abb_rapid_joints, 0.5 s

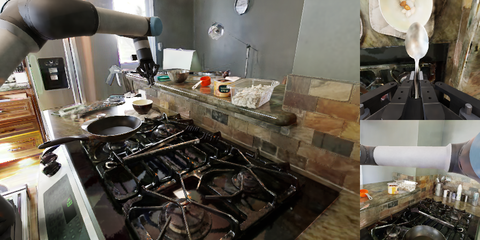R joints -152 -42 43 -84 -108 -57, 661 416 199, 4 -34 -94, 100 -5 6, 5. Camera 172 -536 392, 53 77 -35, 82 -57 -1
MoveAbsJ [-151.9,-41.5,42.9,-83.8,-108.4,-57.2], vmax, fine, tool0;
g_MoveTo 5.3;

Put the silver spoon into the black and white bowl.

MoveAbsJ [-146.1,-29.7,35.7,-83.8,-115.7,-63.5], vmax, fine, tool0;
g_MoveTo 0.0;
